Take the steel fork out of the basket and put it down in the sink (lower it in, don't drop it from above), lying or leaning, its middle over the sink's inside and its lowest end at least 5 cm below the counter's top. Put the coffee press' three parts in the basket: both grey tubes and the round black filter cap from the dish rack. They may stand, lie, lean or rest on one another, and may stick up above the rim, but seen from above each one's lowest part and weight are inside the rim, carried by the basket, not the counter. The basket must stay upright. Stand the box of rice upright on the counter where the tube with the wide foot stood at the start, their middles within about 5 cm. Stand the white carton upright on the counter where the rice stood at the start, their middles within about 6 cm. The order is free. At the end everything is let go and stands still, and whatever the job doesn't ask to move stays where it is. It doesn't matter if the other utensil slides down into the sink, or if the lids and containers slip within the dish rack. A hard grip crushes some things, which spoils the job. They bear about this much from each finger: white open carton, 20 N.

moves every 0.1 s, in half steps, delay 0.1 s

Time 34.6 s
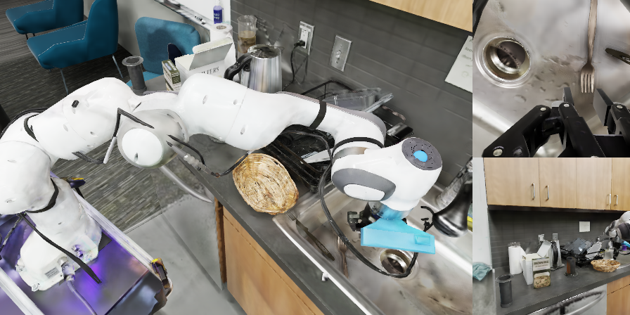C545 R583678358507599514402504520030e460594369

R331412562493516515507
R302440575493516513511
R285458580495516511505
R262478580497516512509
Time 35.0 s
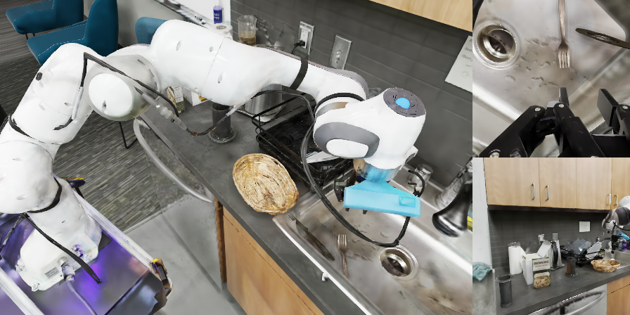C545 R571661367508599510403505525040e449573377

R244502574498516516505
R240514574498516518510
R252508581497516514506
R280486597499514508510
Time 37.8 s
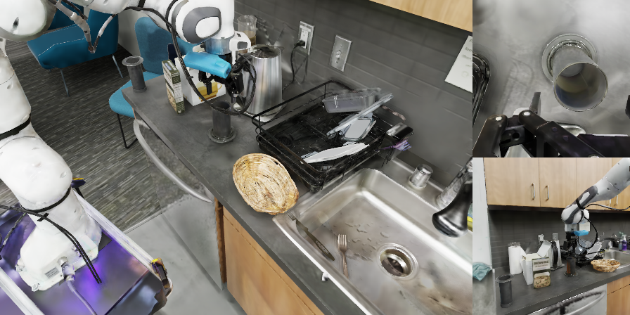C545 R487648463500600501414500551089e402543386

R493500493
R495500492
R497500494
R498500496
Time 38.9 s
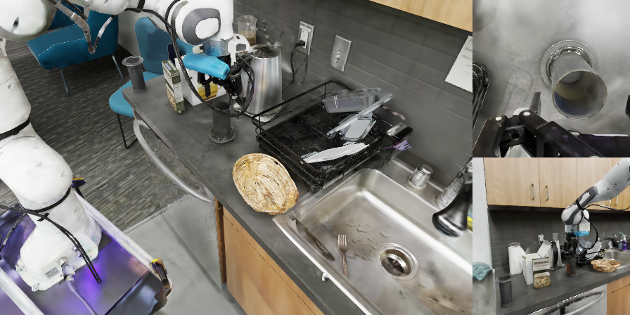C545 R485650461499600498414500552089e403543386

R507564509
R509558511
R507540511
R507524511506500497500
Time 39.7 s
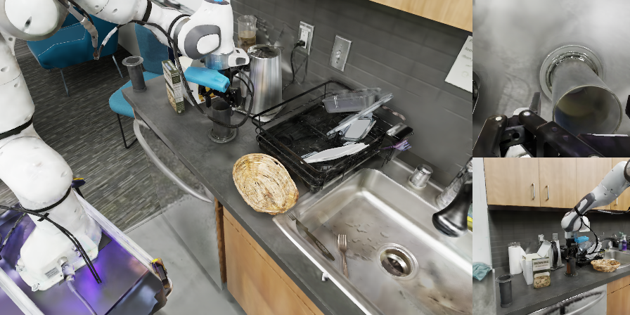C545 R485660461499600497414501552089e405544389

R503506508
R501506506
R500504504
R500502504
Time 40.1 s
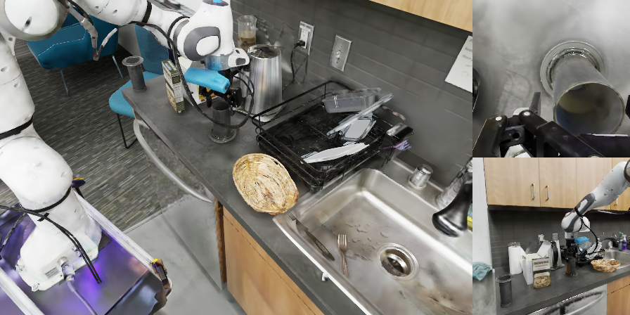C545 R486660462501600499414501552089e405544389

hold
hold
hold
hold
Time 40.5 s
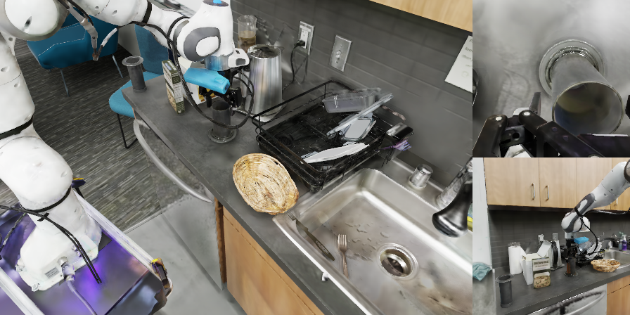C545 R486660462500600500414500552089e405544389

R502500500500498500460
R502500500500500500460
R502500500500500500460
R502500500500500500460
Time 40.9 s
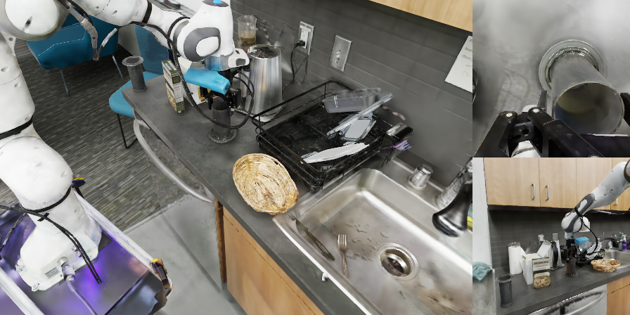C545 R486660462500600500414500551072e405544389

R502500500500500500460
R502500500500500500460
R502500500500500500460
R502500500500500500460
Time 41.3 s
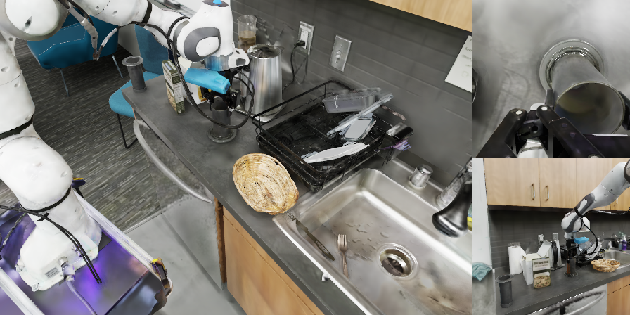C545 R486660462500600500414500551064e405544389

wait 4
R500474498
R500446498500502500490
R496416474500504500490
R489390449498506502490
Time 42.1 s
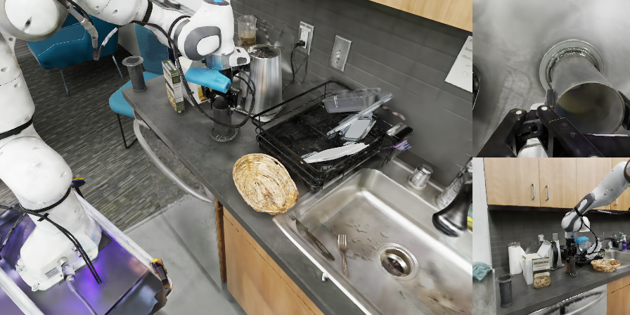C545 R487658463501600500414500552064e405544388

R480396397498508502490
R474412354498510500490
R471438318496508500490
R463458297496508500490
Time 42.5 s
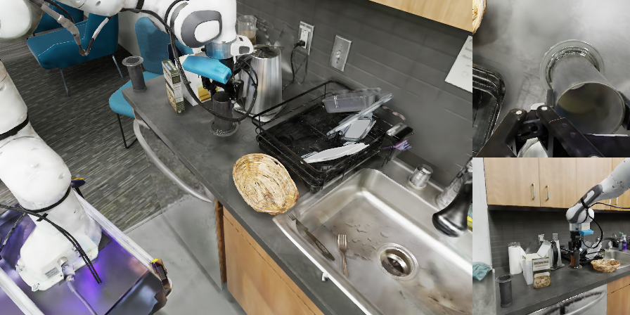C545 R488646452500600501417499555064e399541380

R473466294498508500490
R485468299498508500490
R521466319498508500490
R555464340498508500490
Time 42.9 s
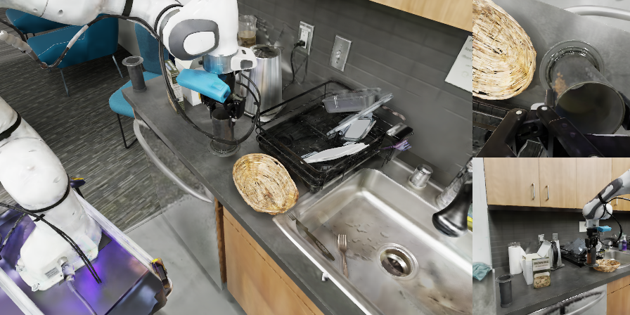C545 R489641423500600501420500560064e390539366

R597466374498506500490
R629468402496506500490
R637480423494506503490
R635496437494506505490
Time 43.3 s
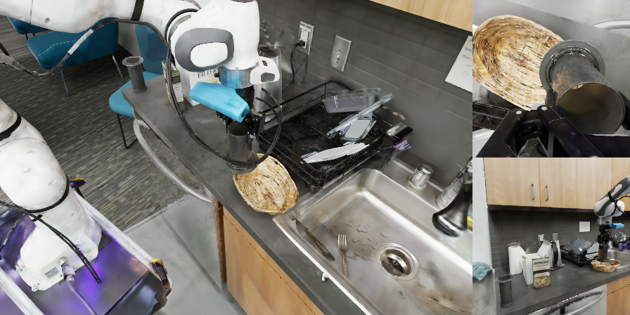C545 R503636402503600503422500563064e391539364

R602516452493504507490
R571524461493504507490
R538516478495502507490
R517504490497502506490
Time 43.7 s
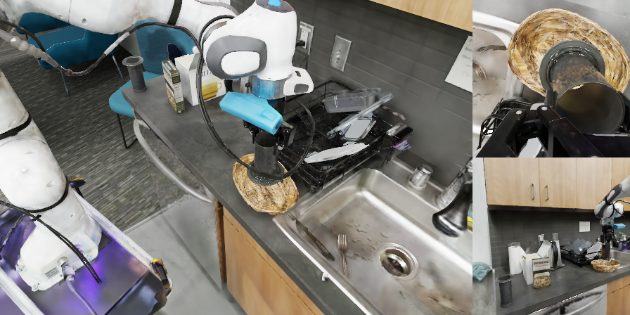C545 R518639394502600501424501565064e403541371

R506492497
R498486498
R496486498
R494486499
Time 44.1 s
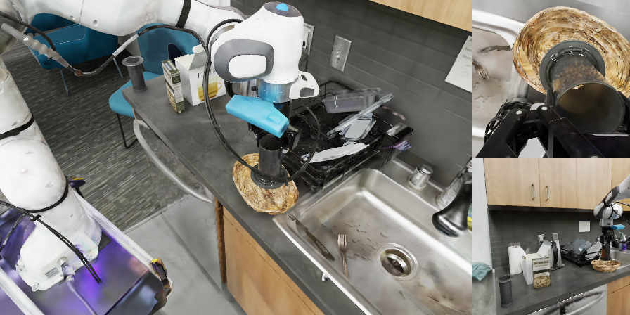C545 R520640394501600500424501565064e406542373

R494490499
R496494500
R496498502
R496500504
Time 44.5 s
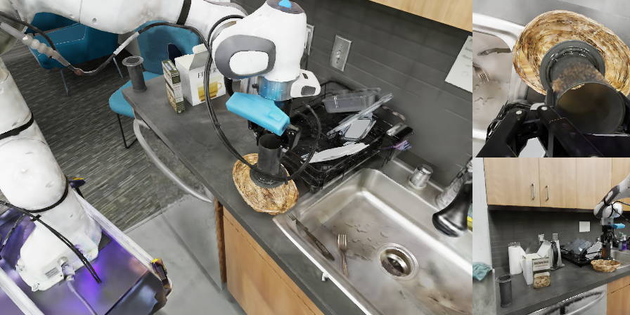C545 R520639393500600499425500566064e406542373

R498500504
hold
hold
hold
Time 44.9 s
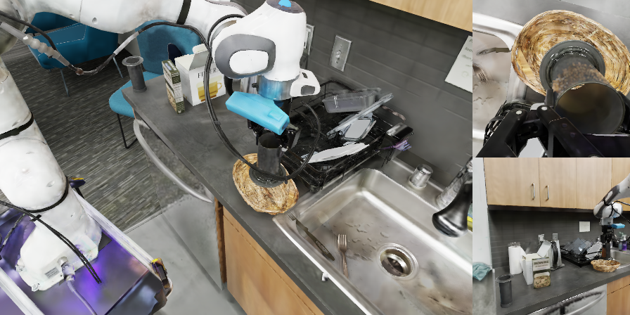C545 R520639394500600499424500565064e406542373

hold
R500522498
R498544498
R498574498
R500596498
R502594498
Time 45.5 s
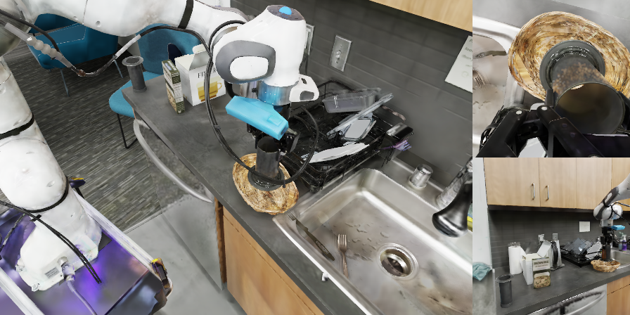C545 R519644394498600499425499566064e407542374

R502584498
R504564498
R504550498501498494490
R504532498503498494490
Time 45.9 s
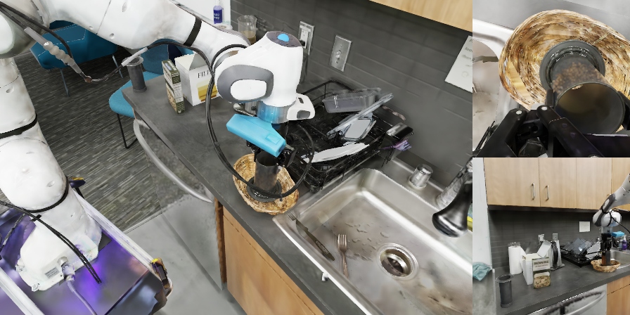C545 R519655394497600499425499566064e410544376

R504520498503498494490
R502512498504500496520
R502508496502500496520
R502508496502500496520
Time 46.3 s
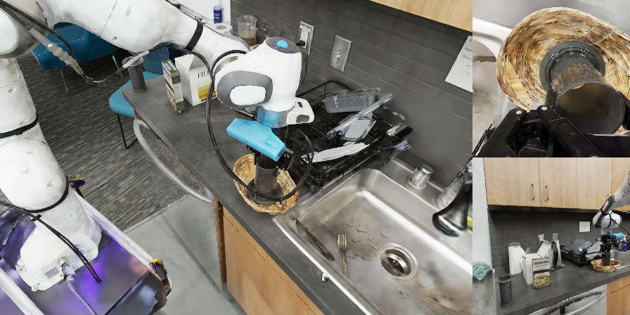C545 R519657394498600499425499566067e411544377

R502508496502500496513
R500510496
R498508496
R496504498
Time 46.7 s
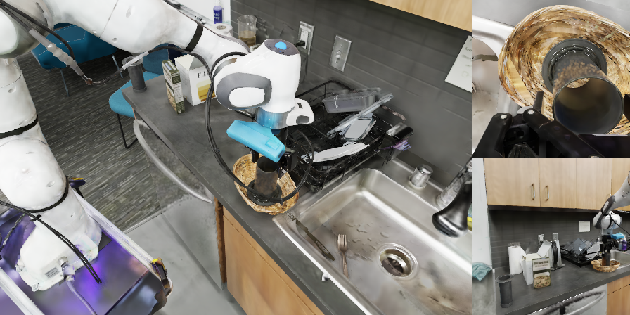C545 R520658393499600499425500566083e411544377

hold
R498498504
R498496504
R498496502
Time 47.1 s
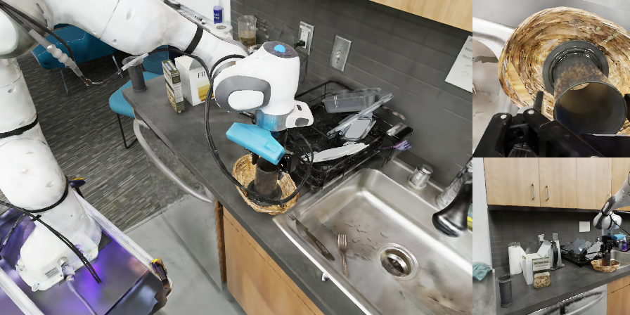C545 R519659393500600500425500566083e411544377

R498496502
hold
hold
hold
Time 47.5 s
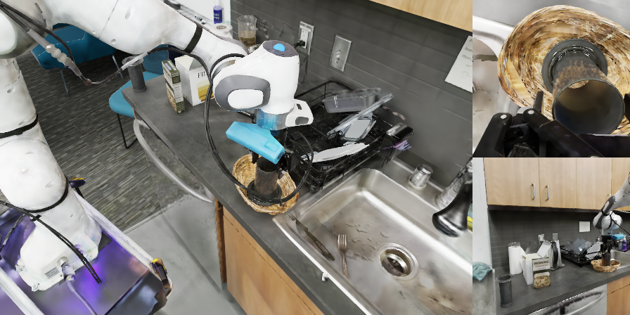C545 R519658394500600500424500566083e411544377

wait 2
R500476500500492500500
R502452502500486500500
R512434519500476500500
R521422532498468502500
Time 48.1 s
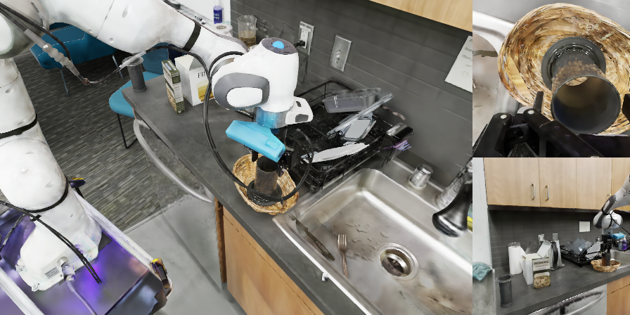C545 R520656394501600501422500563083e410543376

R548440568496462502494
R569464598494456503494
R590488624492454503489
R606508641492452505495
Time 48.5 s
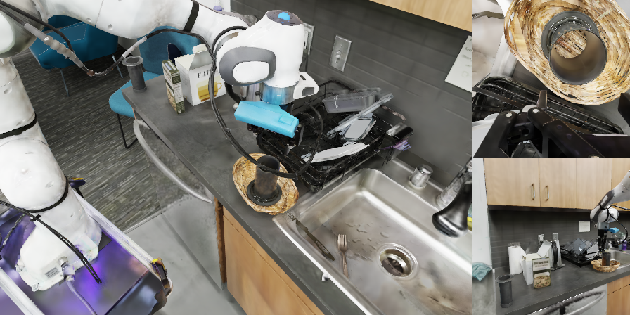C545 R524645404503600503412501547077e411544378

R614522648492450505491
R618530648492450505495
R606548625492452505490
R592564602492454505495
